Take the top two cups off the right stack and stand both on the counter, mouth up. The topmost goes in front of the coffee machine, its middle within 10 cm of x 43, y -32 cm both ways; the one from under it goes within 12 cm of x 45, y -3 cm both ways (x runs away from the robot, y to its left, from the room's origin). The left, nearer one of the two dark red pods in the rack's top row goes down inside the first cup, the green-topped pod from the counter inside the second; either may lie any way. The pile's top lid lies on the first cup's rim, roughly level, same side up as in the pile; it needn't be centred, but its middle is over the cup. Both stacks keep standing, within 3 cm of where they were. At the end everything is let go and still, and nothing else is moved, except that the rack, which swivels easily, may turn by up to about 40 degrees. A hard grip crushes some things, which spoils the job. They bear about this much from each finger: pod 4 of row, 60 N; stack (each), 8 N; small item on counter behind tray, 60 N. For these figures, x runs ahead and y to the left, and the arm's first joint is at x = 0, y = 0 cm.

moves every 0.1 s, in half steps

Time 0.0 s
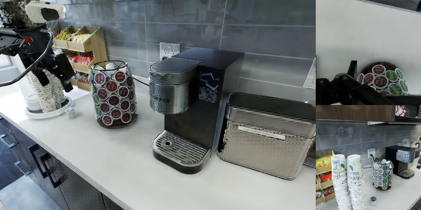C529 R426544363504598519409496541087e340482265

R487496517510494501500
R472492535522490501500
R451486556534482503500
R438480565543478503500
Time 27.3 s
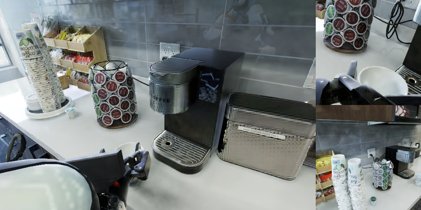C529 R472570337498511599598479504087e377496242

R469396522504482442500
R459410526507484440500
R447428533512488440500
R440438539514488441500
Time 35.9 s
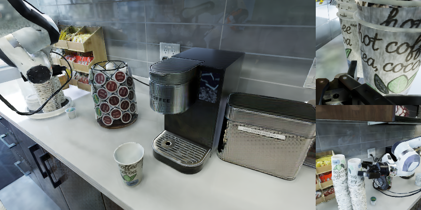C529 R352522451442482580419502442087e412493295

R492508518e439452519
R495506515e441456513
R499508510
R500510504494498501500
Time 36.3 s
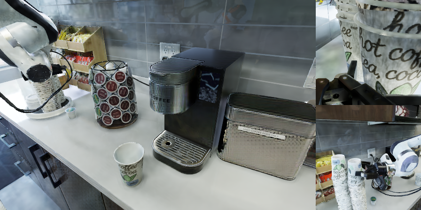C529 R351522453442482580419502442087e407488297

R503506501495498503500
R503504498496498505500
R502502496496498505500
R502502496
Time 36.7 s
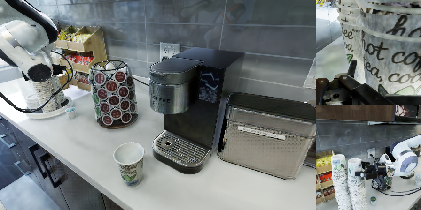C529 R352522454442482580419501442087e405487297

R500502496
R497502495
R494500494
R494500494
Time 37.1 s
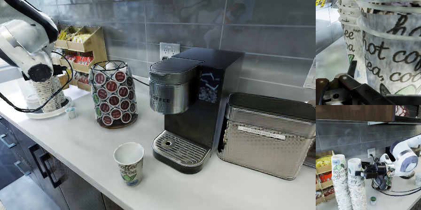C529 R352522454442482580419500441087e404486297

R495502496
R497504495
R498504497
R500502496
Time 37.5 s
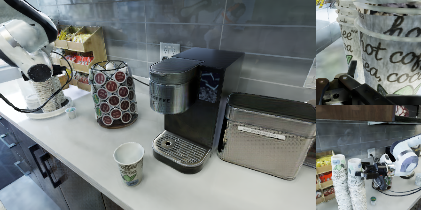C529 R352522453442483580419500441087e404486297

hold
hold
hold
hold
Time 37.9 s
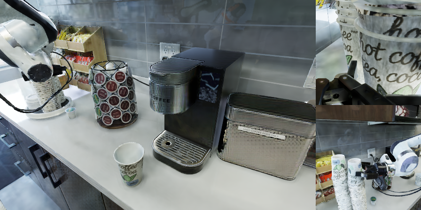C529 R352523453442483580419500441087e404486297

R500498500500500500482
R500498500500500500482
R500498500500500500484
R500498500500500500495
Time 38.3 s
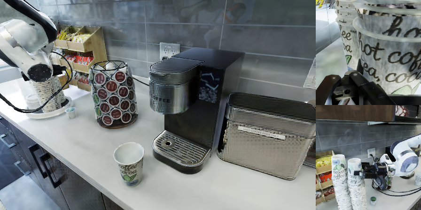C529 R351522453442483579419500441070e404486297

hold
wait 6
R501468502
R501434502
R504392502e476486470
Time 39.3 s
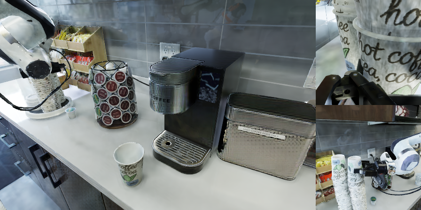C529 R351517452441482579420500440070e404486295

R505364504e469482467
R506354506
R505356509
R503402510
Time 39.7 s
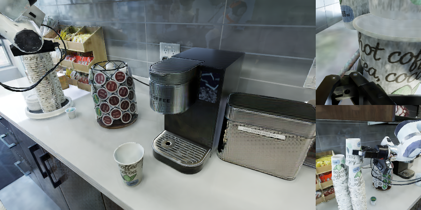C529 R351495452441482579420501440070e401485290

R503448510
R503488510
R503504510
R502506511
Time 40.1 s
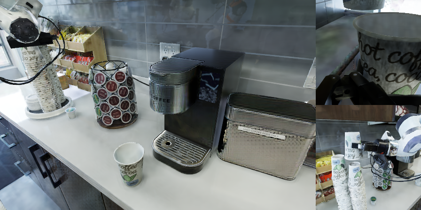C529 R352490452441482579420501441070e401484289

R501504509
R501504509
R498502508
R498502508
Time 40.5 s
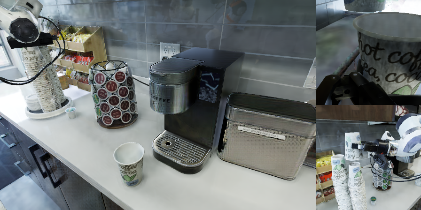C529 R352491452442483579419500441070e400484289

R500500507
R499500505
hold
hold
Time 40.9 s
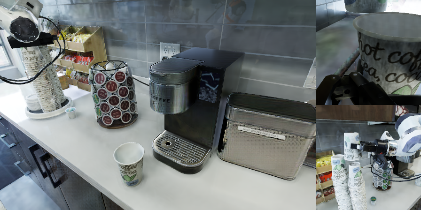C529 R351491453442483579419501441070e400484290

hold
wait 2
R512502484493500511500
R521506469484500521500
R535510448476500530500
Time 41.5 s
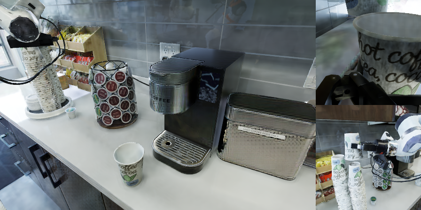C529 R354492453443485581419493442070e401485289

R541512428473500537500
R544514412470498540500
R544514403469498543500
R540514401469498543500e534554399
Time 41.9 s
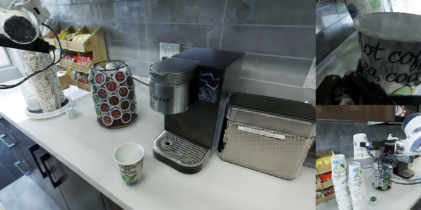C529 R362494446448488584422466447070e406489281

R537514400469496543500e526554397
R535516401469496543500
R534518402468496541500
R532518403468498541500
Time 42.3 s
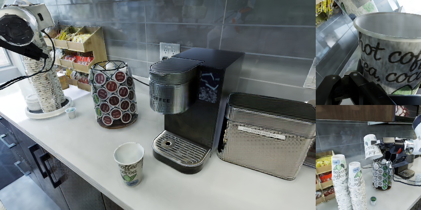C529 R370496435450492586433441456070e408495269

R530518404468498541500
R528522405468498541500
R528528408468498541500
R526536413471498542500
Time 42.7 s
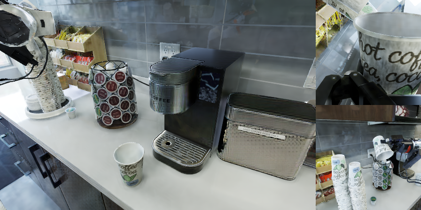C529 R378498425453496588448421469070e405500257

R523540415471496542500
R521548421472496544500
R519552425472496544500
R517558430473498545500
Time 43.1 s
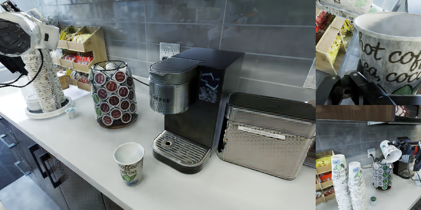C529 R386504416456499590468407483070e397502247

R516562435474498547500
R517570442476500546500
R519574445477500548500
R518578448479500547500
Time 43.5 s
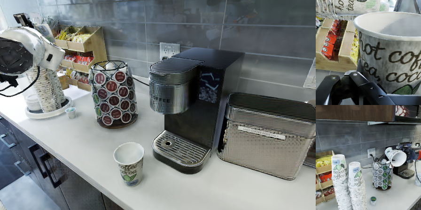C529 R393514410459501591492400497070e390504241

R519578450480502549500
R518578451480502549500
R516576452481502550500e448502474
R516576452481502550500e447496480
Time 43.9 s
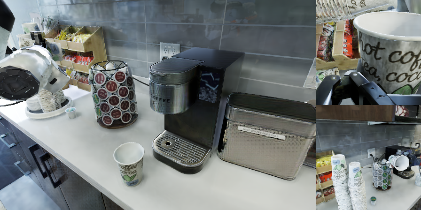C529 R399526405463501593517402508070e386505238

R520578454480502549500
R522580457478502550500
R521582460478502550500
R519582461478502550500
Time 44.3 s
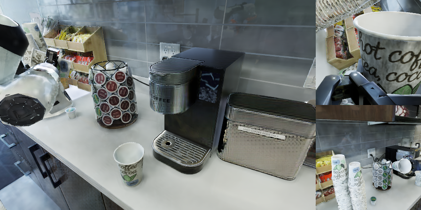C529 R406537400467503594542411517070e381503237

R520582463476502551500
R520580463476502551500e463460524
R520580463476502551500
R522582462476502551500
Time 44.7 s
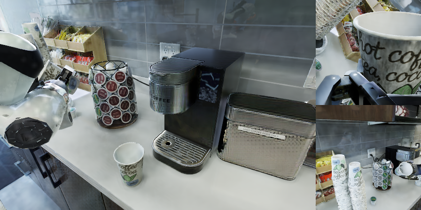C529 R412549395470506595564427525070e379500239

R522582462476502551500
R523580464478502550500
R526576464479504551500
R527574466479504551500
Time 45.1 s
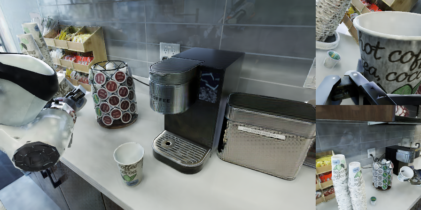C529 R418562390472511596581449529070e379495244

R528574468479504551500e508450567
R523578473480502549500e521450576
R519584477479500547500
R511570487484498537500
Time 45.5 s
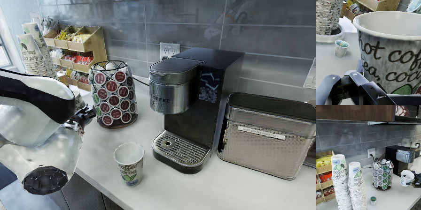C529 R424574385474515595592472529070e382491251

R503570494487498533500
R500574496490500531500
R495558499494500526500
R492554502498502524500
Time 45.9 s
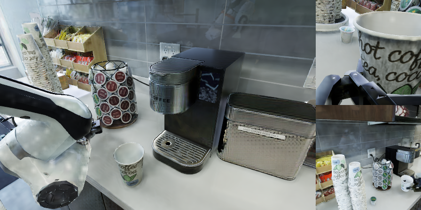C529 R426587383473519594594486530070e390489259

R491544505500502521500
R490540506502502520500
R491522508504502514500
R491516508504502511500
